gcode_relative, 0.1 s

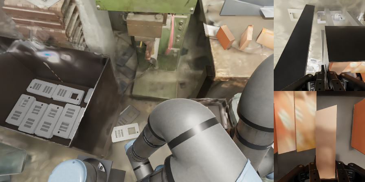R 266 -274 -131, 1 5 -100, 99 17 2, 34. L 94 -191 -98, 11 -64 -76, 99 17 0, 6. Camera 60 57 762, 45 14 -88, 18 -98 -7

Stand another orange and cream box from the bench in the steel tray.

T1 G91 G1 X-1.6 Y0.2 Z0.2 A0.0 B0.1 C0.2 S0.2
T2 G91 G1 X0.0 Y0.0 Z0.0 A0.0 B0.0 C0.0 S0.0
